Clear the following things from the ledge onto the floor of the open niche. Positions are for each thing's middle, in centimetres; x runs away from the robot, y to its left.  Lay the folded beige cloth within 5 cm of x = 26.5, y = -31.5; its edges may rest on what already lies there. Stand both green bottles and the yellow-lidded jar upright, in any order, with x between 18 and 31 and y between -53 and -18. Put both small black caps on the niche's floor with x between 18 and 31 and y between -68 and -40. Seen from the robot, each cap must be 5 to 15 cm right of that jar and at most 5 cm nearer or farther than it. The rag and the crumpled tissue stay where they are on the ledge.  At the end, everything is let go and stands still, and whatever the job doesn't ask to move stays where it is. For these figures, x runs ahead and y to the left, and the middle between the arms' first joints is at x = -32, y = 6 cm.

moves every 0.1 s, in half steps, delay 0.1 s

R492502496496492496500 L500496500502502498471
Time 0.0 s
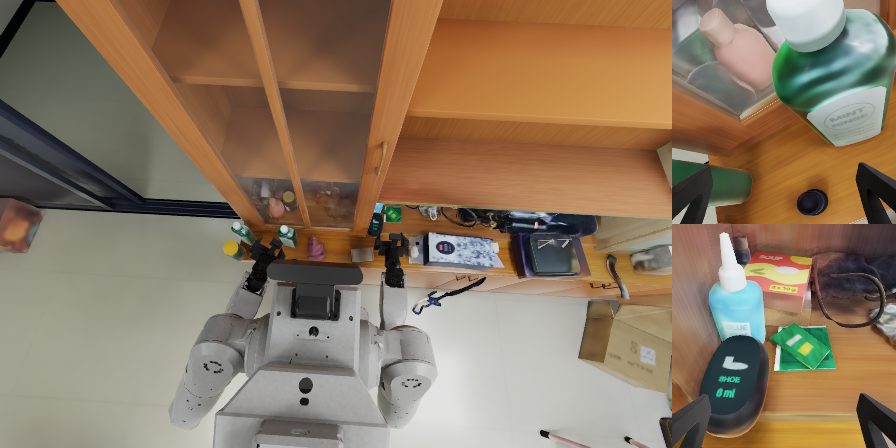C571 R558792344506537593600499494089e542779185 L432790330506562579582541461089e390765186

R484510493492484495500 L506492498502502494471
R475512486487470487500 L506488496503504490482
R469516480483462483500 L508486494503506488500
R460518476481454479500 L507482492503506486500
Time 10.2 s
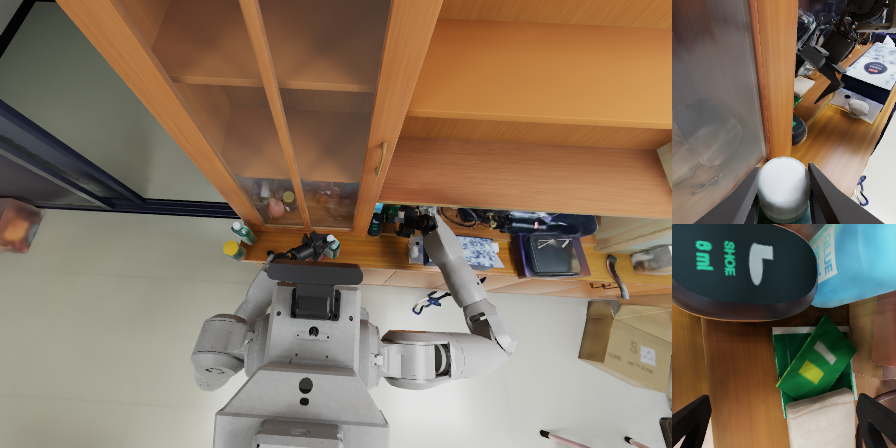C571 R565804360458583537518467593089e623751236 L496760327579532552555499417029e401780211

R450474443499506520500
R457482449497504516500
R446474439499506518500
R455480453499506516500
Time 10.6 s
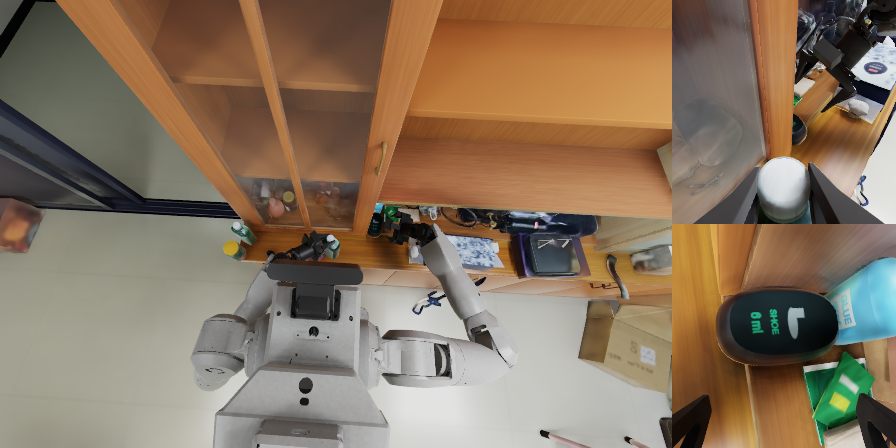C571 R556798351450577540526469592089e622751227 L496760327579532552555499417029e401780211

R446470441499506520500
R453476451497504516500
R444470441497506520500
R453476453499504518500
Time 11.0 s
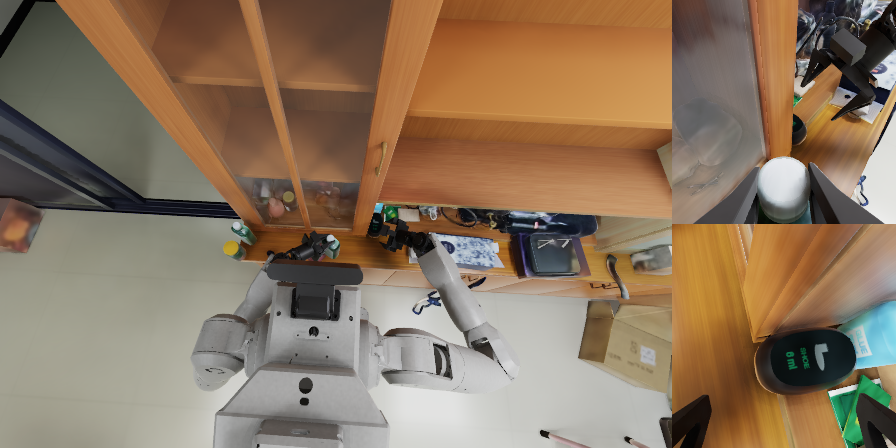C571 R547792342442570542533473590089e621752218 L496760327579532552555499417029e401780211

R446468443499508522500
R453476451497506518500
R444468441499508524500
R455474455499506520500
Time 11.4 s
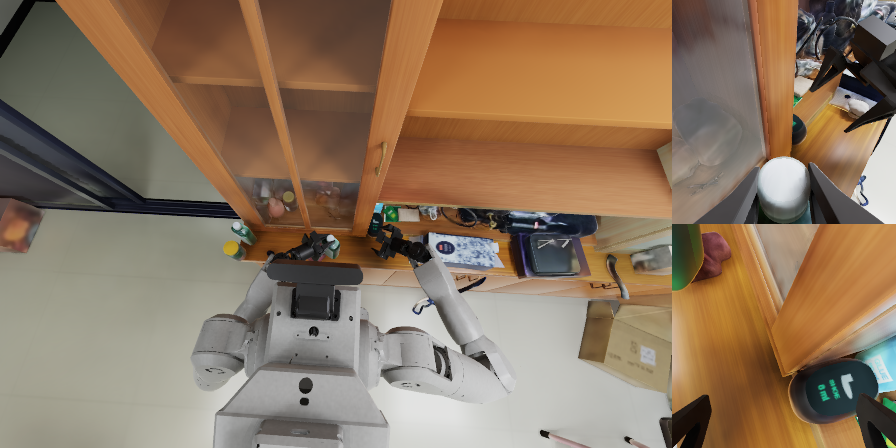C571 R538785334436561545541477588089e616754209 L496760327579532552555499417029e401780211

R446466443500510528500
R453476451497506524500
R442462439498508530500
R453472453499506522500
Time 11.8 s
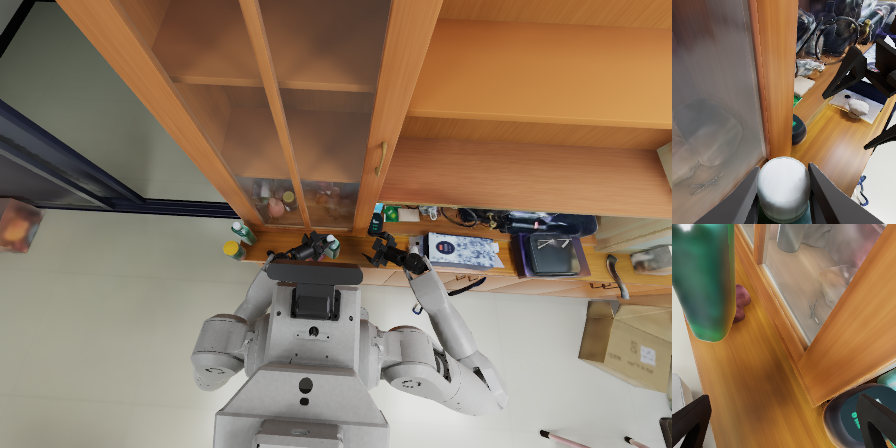C571 R529779325429550549549486586089e609757197 L496760327579532552555499417029e401780211

R449464445500510528500
R434454436500512536500
R432464444498512534500
R433478460498508526500
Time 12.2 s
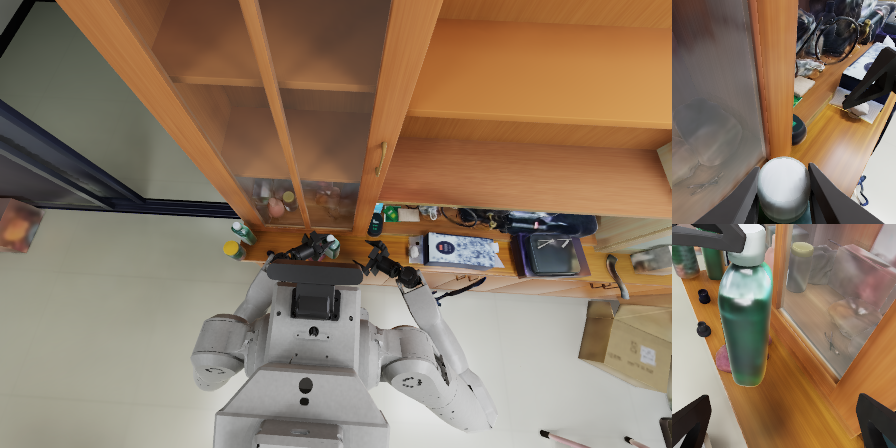C571 R517771314424534555557496582089e599760186 L496760327579532552555499417029e401780211

R452490497501504514500
R463500516502502506500
R479498515
R497498510
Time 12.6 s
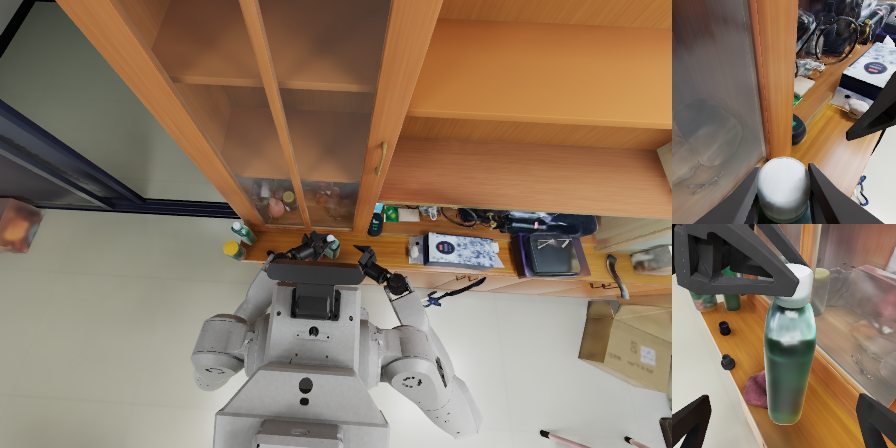C571 R509770314422529556558500581089e592763182 L496760327579532552555499417029e401780211

R502498504
hold
hold
R485508515
R466518530
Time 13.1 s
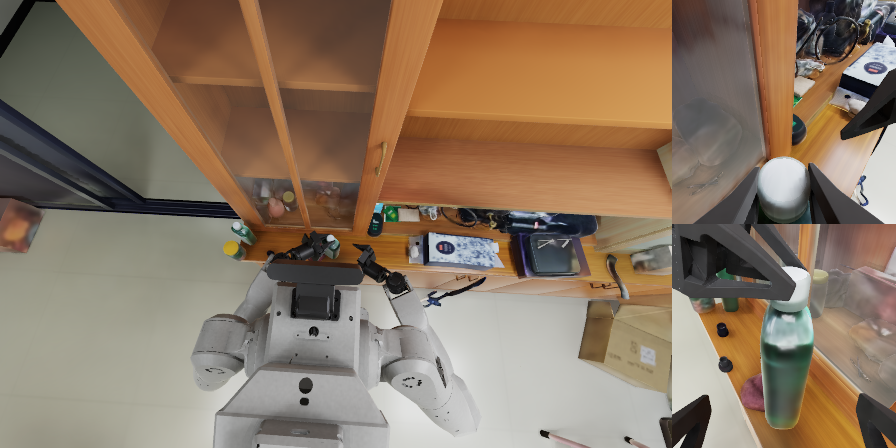C571 R509771315423529556559499581089e590765185 L496760327579532552555499417029e401780211

R447522547
R441518558
R453512549
R466504536
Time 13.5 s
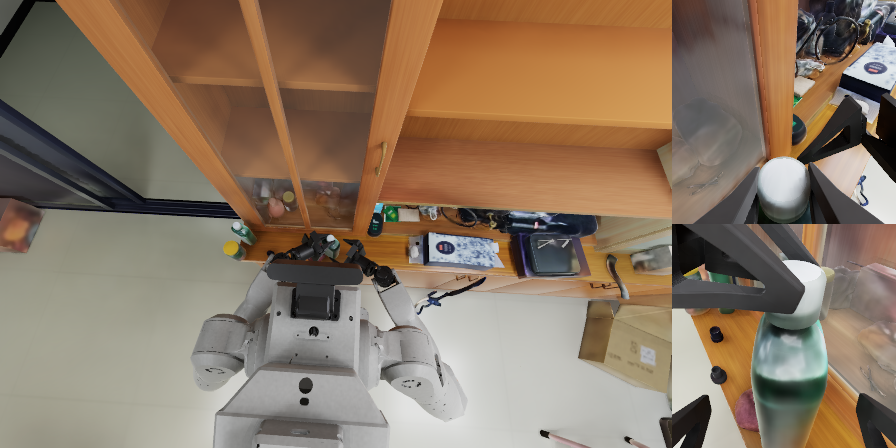C571 R497775323422529556558500581089e585772193 L496760327579532552555499417029e401780211

R481504523
R483506515
R493504508500500500460
R498500506500500500460
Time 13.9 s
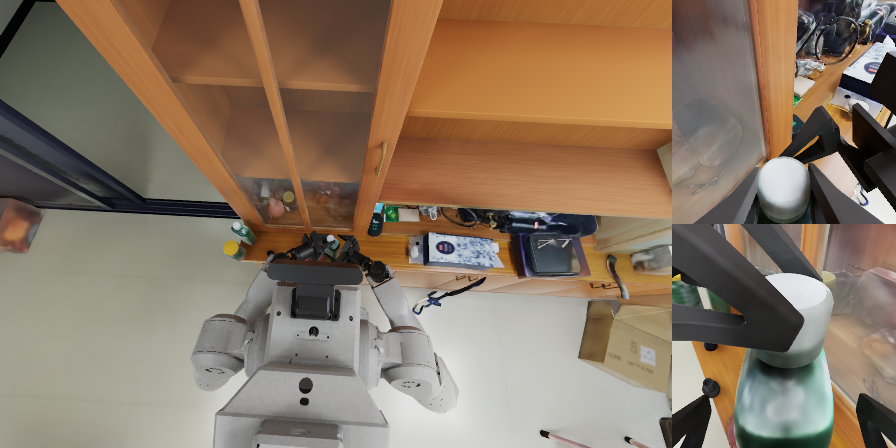C571 R495776327423529556559500581075e581775197 L496760327579532552555499417029e401780211

R500498502500500500460
R500498502500500500460
R500498502500502500460
R500498502500502500460
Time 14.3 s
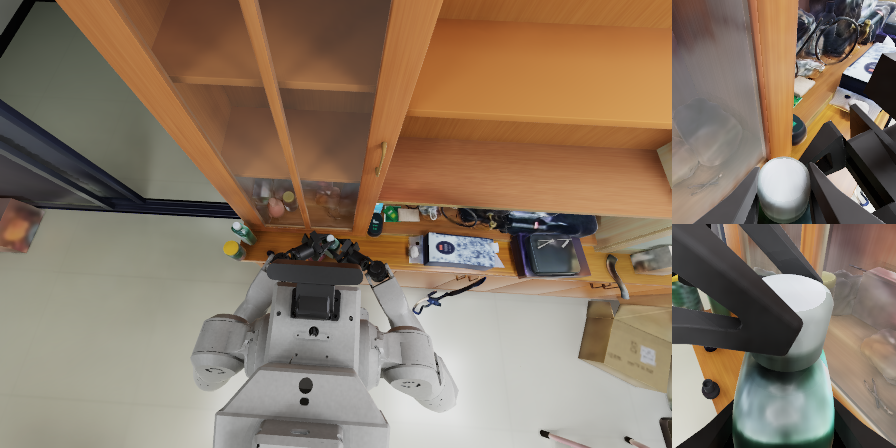C571 R494776326422529556559500581048e581776197 L496760327579532552555499417029e401780211

R500500502500500498460
hold
hold
hold
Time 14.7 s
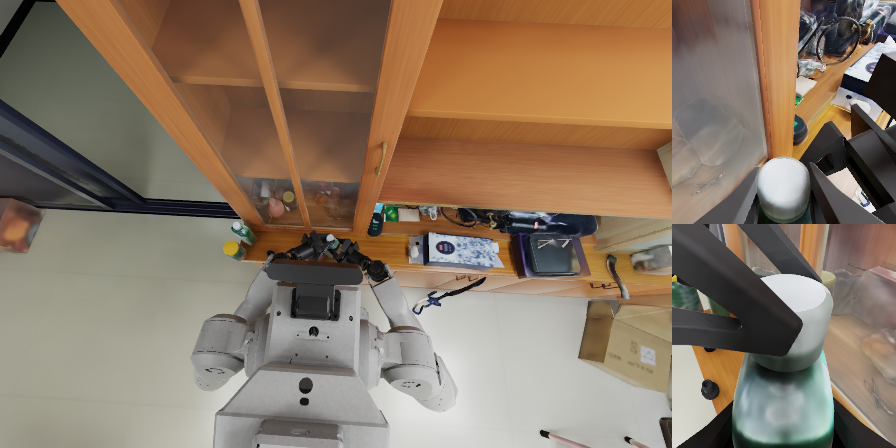C571 R494776327423529556559500581047e581776198 L496760327579532552556500417029e401780211

hold
L500500498500500500520
L500500498500500500520
L500500498500500500519
R496488498 L496514504
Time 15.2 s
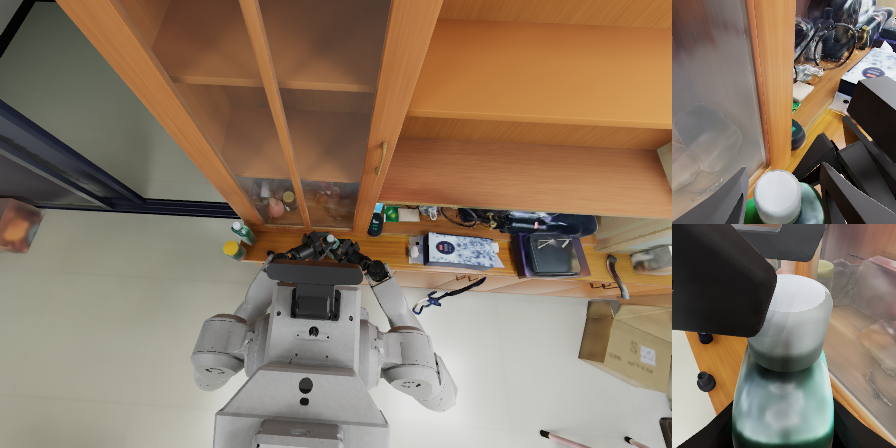C571 R495780327424533556560500580047e581776198 L496757327580530552555500416047e400780210

R514476507504498506490 L478508493
R537476518 L461496478
R579472519502494500490 L430492470498498502512
R601464512502486498490 L414496467498498502512
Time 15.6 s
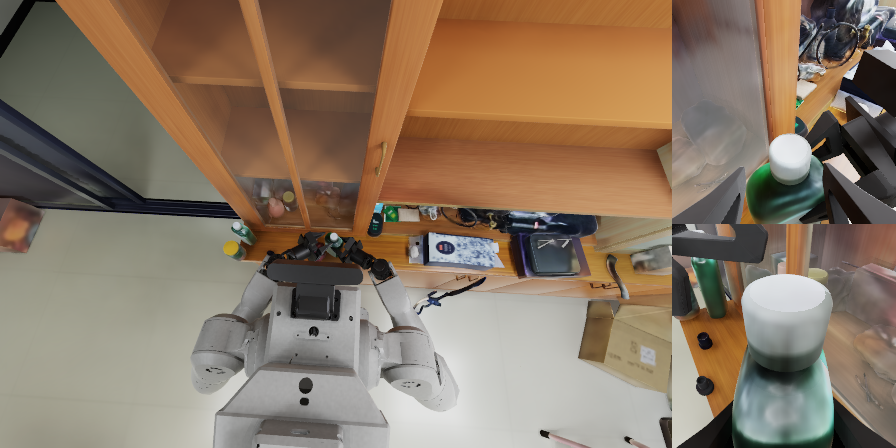C571 R502775329422529555558502582047e586774199 L489756324579530553555499417052e396777206

R623464506502484498490 L389512485500492502508
R631468506500484498490 L381524493498490502500
R632480502498486498490 L372532500496488502500
R634492502498488496490 L370534502496490502500
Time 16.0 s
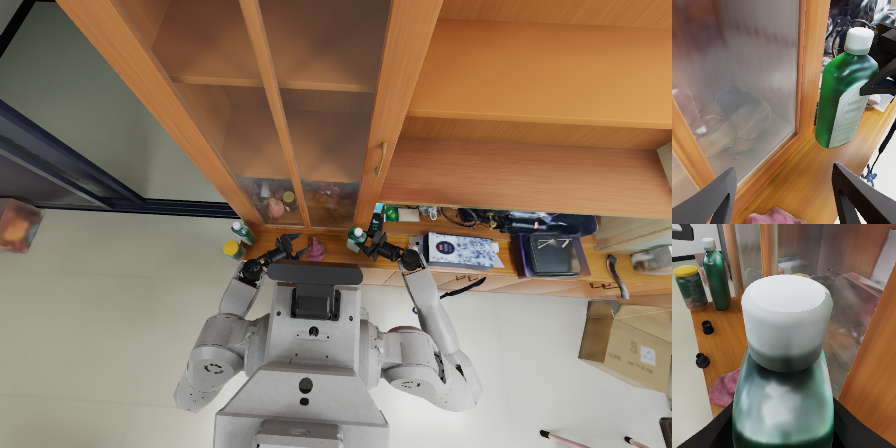C571 R527767331416529546548500588047e600766202 L465757324576530558561501421059e388768194

R635508508498490498490 L368534504496488502500
R633522514498492500490 L368532504496488500500
R618532535496488500490 L370530504496488500500
R570522532496490500490 L422524503498492500500
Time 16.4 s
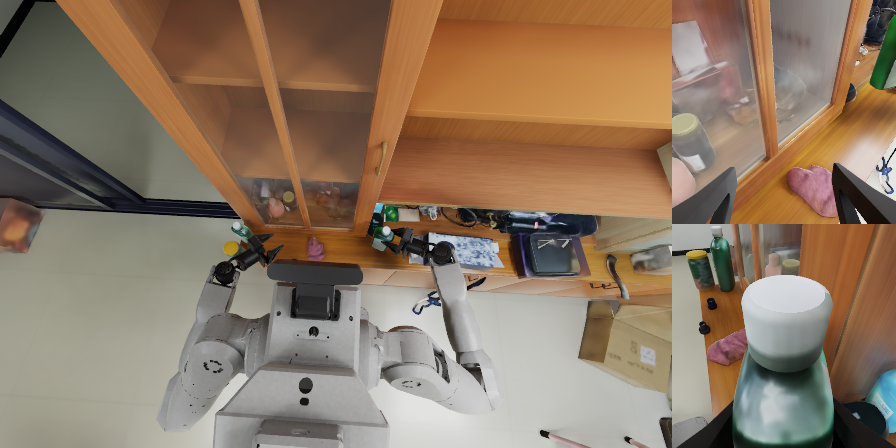C571 R552770333412529539540500591047e611759205 L439761326571531564567501425059e383761185

R561512544500486498490 L420522503498492500500
R544496533502488500490 L454514499e525508488
R543502543500488500490 L412518507498490502500e527510488
R537504548500486500490 L446516503498492498500
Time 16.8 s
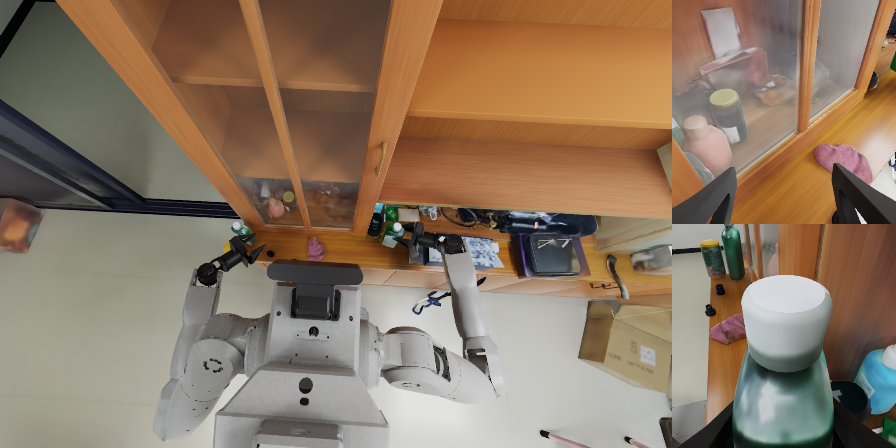C571 R560773339410530530532500595047e615757214 L426764326569531565569500428059e384759182

R524498537500488500490 L470508504
R529492542502490500490 L442510506500494502500
R533496542502486502490 L450508503e518512503
R527498540500488502490 L462512504e528520504
